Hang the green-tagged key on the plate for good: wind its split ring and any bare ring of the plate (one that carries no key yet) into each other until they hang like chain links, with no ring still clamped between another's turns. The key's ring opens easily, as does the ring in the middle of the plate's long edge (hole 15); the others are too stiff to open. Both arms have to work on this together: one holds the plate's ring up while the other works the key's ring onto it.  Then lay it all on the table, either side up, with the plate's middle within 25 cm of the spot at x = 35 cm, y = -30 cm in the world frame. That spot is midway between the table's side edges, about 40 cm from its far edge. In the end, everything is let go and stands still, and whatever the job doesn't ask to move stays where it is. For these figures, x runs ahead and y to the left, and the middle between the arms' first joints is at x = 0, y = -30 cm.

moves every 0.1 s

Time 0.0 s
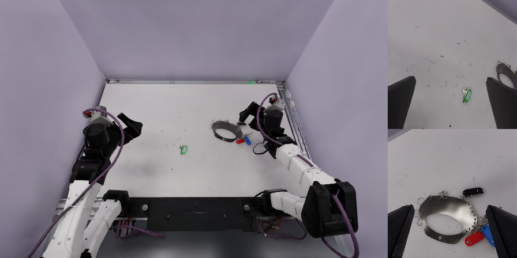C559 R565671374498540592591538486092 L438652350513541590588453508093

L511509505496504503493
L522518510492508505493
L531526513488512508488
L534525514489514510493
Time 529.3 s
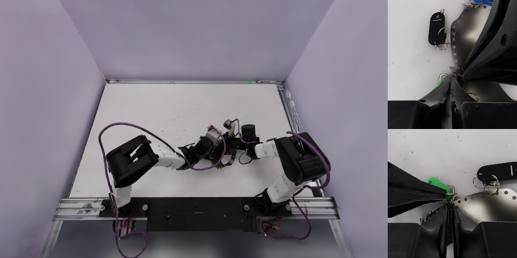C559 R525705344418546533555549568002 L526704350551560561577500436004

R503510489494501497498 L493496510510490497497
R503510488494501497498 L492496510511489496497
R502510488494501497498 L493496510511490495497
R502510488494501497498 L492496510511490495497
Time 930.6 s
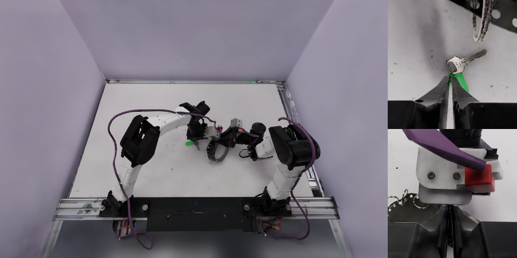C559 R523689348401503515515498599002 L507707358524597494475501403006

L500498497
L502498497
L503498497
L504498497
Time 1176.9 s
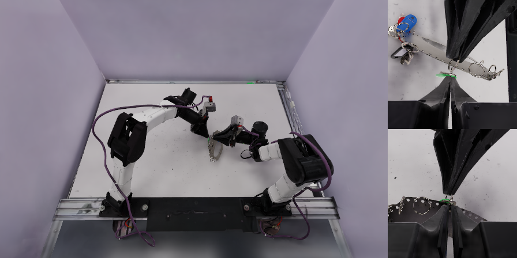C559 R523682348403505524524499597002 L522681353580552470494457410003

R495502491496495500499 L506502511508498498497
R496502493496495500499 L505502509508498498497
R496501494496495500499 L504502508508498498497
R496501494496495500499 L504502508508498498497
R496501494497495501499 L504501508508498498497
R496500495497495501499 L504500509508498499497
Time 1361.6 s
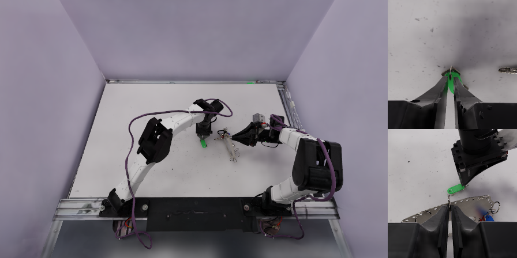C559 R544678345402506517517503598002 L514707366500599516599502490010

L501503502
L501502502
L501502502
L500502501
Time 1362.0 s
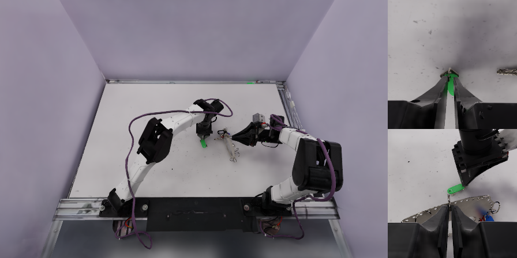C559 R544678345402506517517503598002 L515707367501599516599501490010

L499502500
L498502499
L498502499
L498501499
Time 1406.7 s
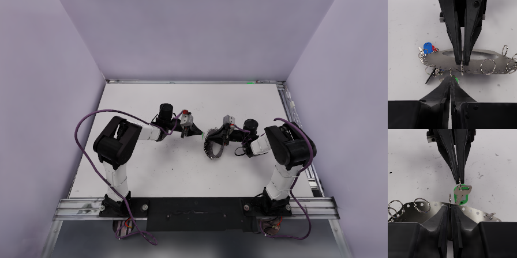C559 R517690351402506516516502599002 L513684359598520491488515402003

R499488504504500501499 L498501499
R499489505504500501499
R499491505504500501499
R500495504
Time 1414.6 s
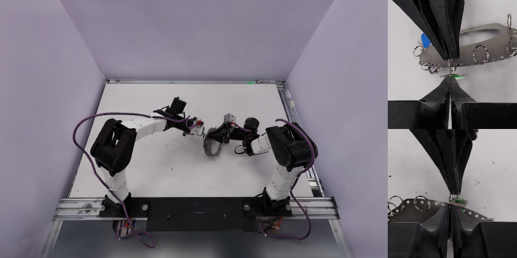C559 R517687352401504515515498599002 L516686356584552489464540415003

L502499500
hold
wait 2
L501499498
L501499497
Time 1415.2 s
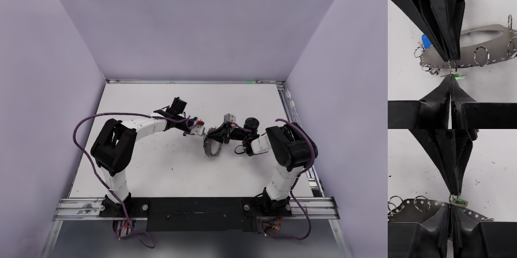C559 R517687352401504515515498599002 L516686356584552489464540415003

L501499497
L500499497
hold
hold
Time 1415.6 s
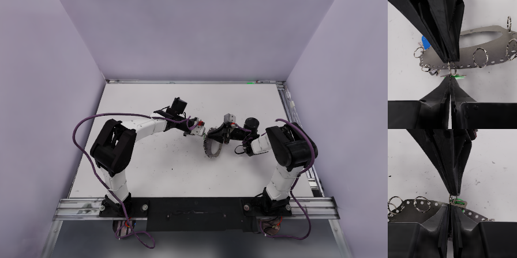C559 R517687352401504515515498599002 L516686356584552489464540416003

hold
L500500497
L500500496
L500500496
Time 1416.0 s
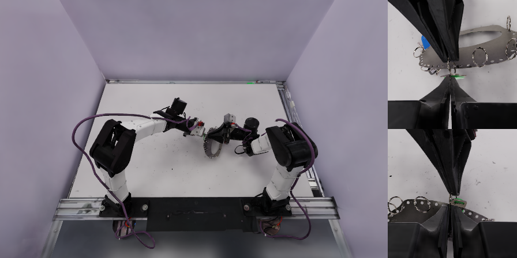C559 R517687352401504515515498599002 L516686356585552490465540416003

L500500497
L501500497
L501500497
L501500497
L501500497
L501500497
L500500497
L500500498
L500500498
L500500498
L500500498
L500500498
hold
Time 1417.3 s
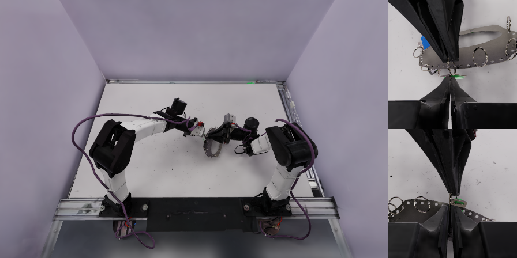C559 R517687352401504515515498599002 L516686356584553490465541416003

hold
hold
hold
hold
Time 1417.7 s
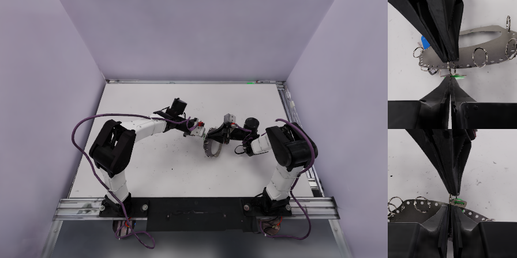C559 R517687352401504515515498599002 L516686355584553490465540416003

hold
hold
hold
hold
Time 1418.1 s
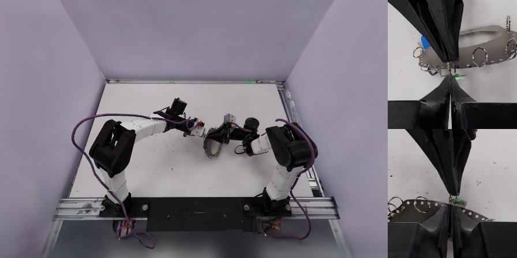C559 R517687352401504515515498599002 L516686355584553490465540416003

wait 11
L499500498
L499500497
L499500497
L499500497
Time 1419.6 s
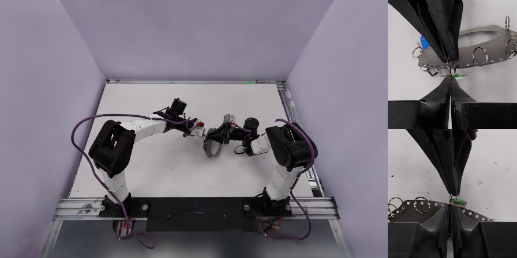C559 R517687351401504514514498599002 L516686355584553490465540415003

R501500502 L499500498
R501500502
R501500502
R501500503
R501500503
R501500503
R501500503
R501500503
R501500502
R501500502
R501500502
R501500502 L499500499
R501500502 L498500499
R501500502 L498500499
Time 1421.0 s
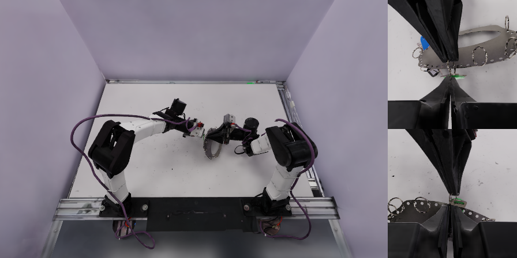C559 R516687351401504514514499599002 L516686355584553490465541416003

R501500502 L498500499
R501500502
R501500502
R501500502
R501500502
R501500502
hold
R501500502
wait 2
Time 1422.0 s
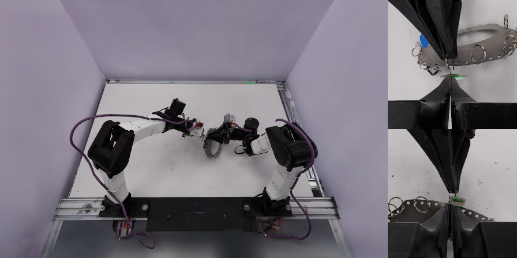C559 R517687351401504514514499599002 L515686355584553490465540416003

hold
hold
L500499500
L499499501
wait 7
L500499500
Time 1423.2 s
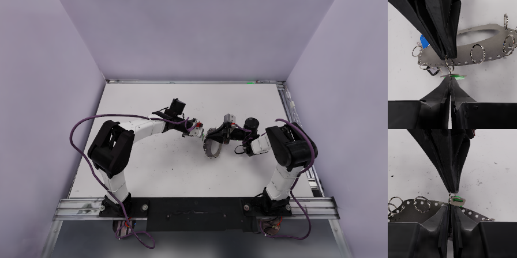C559 R517687352401504514514498599002 L515686355585552490465541416003

L500499499
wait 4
L501499499
L502499498
L501499498
L501499498
L501499498
L501499498
L501499498
L501499498
L501499498
L501499498
L501499498
L501500498
L501499499
L501500498
L501499498
L502499498
L503499498
L503500498
L503500498
L503500498
L502500498
L502500498
L502500498
L502500498
L502500498
L502500498
L502500498
L502500498
L502500498
L502500498
L503500498
L503500498
L503500497
L503500498
L503500497
L503500498
L503500498
L503500498
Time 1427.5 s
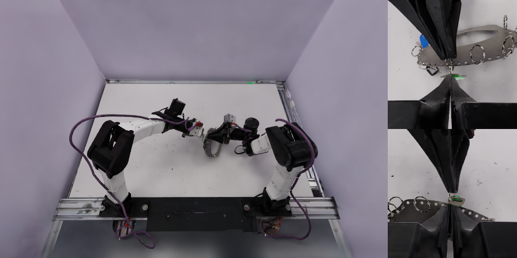C559 R517687352401504514514498599002 L515686355585552490465540415003

L503500497
L503500498
L503500498
L503500498
L503500498
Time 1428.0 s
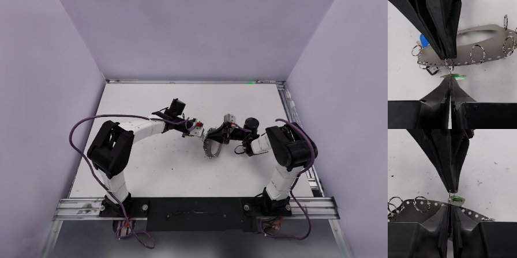C559 R517687352401504514514498599002 L515686355584553490465540415003

L503500498
L503500498
L503500499
L503500500
L503500501
L503500501
L503500500
L503500500
L503500501
L503500501
L503500501
L503500500
L503500501
L503500501
L503500501
L503500501
L503500501
L503500502
L504500503
L504500503
L504500503
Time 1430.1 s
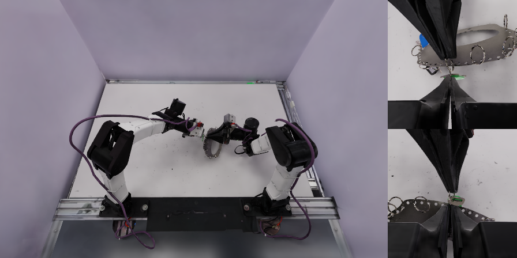C559 R517687352401504514514499599002 L515686355584553491465540415003

L504500503
L504500503
L504500503
L504500503
L504500503
L504500503
L504500503
L504500503
L504500503
L504500503
L504500503
L504500504
L504500506
L505500506
L504500505
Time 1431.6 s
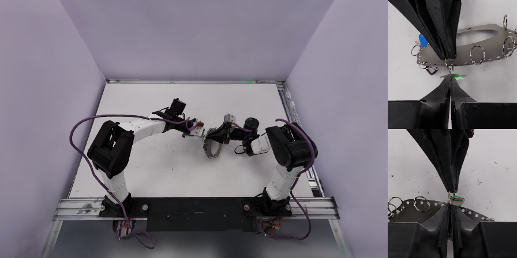C559 R517687352401504514514499599002 L515686355584554490465539415003

L504500505
L504500505
L504500505
L504500505
L503500504
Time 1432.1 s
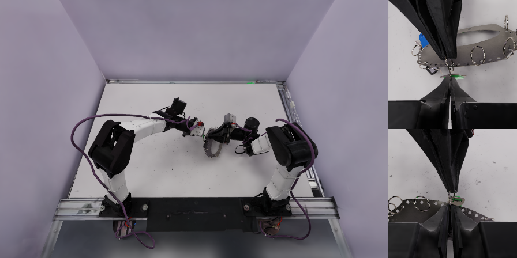C559 R517687352401504515515499599002 L515686355584554490465539415003

R498499499 L502500503
R498499498 L502500502
R498499497
R498499497
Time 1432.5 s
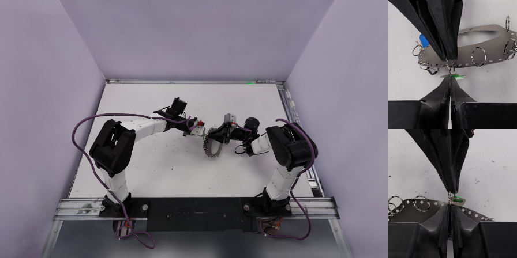C559 R517688352401504516516499599002 L516686356584553490465539415003

R498499497
R498499497
R498499498
R498499498
R498499498 L499499499
R498499498 L498499498
R499499498 L498500498
R499500498 L498500498
R499500498 L498500498
R499500498 L498500498
L498500498
L498500498
L498500498
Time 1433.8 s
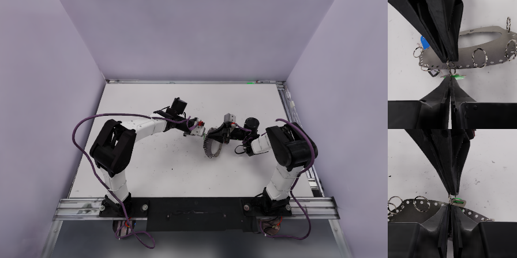C559 R517687352401504516516499599002 L516686356585552489465540416003

L498500498
L498500498
L498500499
L498499499
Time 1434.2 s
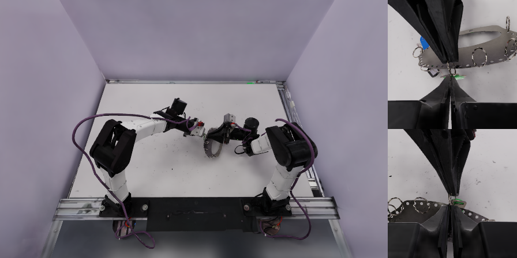C559 R517688352401504515515499599002 L516686355585552489465540416003

L498499499
L498499499
hold
hold
hold
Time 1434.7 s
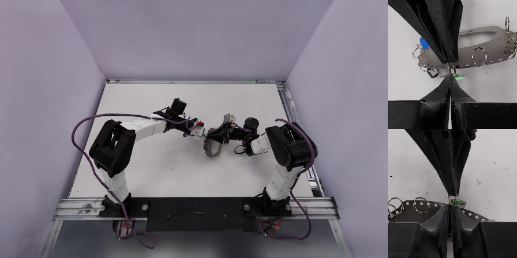C559 R517687352401504514514498599002 L516686355585552489464540416003

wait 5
L498500501
L498500501
L499500501
L499500502
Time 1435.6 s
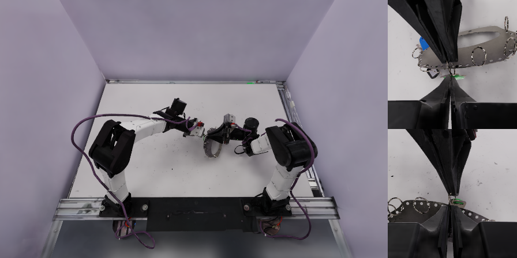C559 R516687352401504514514498599002 L516686355584552489464540416003

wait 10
L498499501
L498499501
L498499501
L498499502
L499499502
L499499502
L499499502
hold
hold
hold
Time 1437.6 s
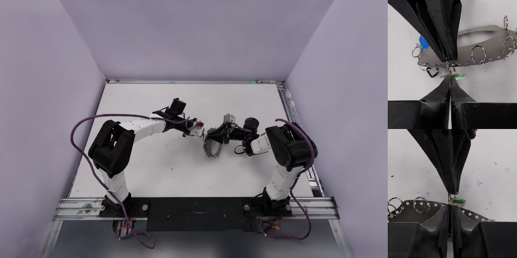C559 R516687352401504514514498599002 L515685355584553489464540415003

hold
L499499501
L499499501
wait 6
L501499500
L501499500
L502499500
L501498500
L500498500
L500498500
L500498500
hold
hold
L500498500
hold
hold
hold
hold
hold
L499498500
L499498500
